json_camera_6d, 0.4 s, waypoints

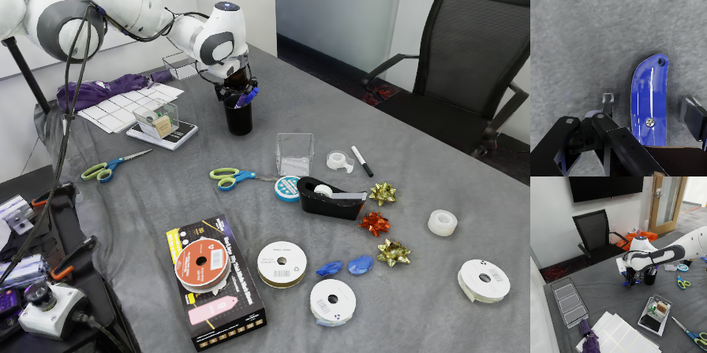R -93 -247 1211, 2 61 79, 98 -17 10, 65. Camera 629, -6 -74 -67
{"arm": {"position": [-0.093, -0.247, 1.211], "rotation": [-0.193, -0.773, 0.604, 0.981, -0.167, 0.101], "gripper": 0.065}}

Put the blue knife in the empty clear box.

{"arm": {"position": [-0.093, -0.247, 1.211], "rotation": [-0.194, -0.773, 0.604, 0.981, -0.167, 0.101], "gripper": 0.024}}
